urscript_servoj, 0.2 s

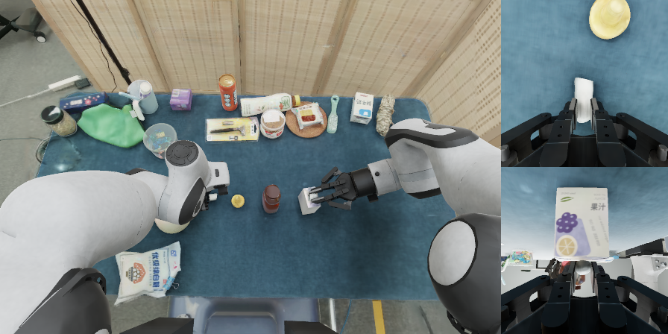R joints -21 29 0 -121 50 97 -20, 450 -228 106, -18 89 -42, -98 -20 1, 17. L joints -21 20 4 -140 -4 160 19, 461 112 25, 0 0 -100, -98 -20 0, 15. Camera 216 -37 864, 39 1 -92, 3 -100 0
servoj([-0.3627, 0.5092, -0.0023, -2.1158, 0.8748, 1.6931, -0.3473]) # right
rq_move(203) # right
servoj([-0.3703, 0.3529, 0.0730, -2.4475, -0.0635, 2.7964, 0.3402]) # left
rq_move(209) # left

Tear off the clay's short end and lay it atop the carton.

servoj([-0.3630, 0.5067, -0.0016, -2.1181, 0.8831, 1.6948, -0.3472]) # right
rq_move(255) # right
rq_move(254) # left
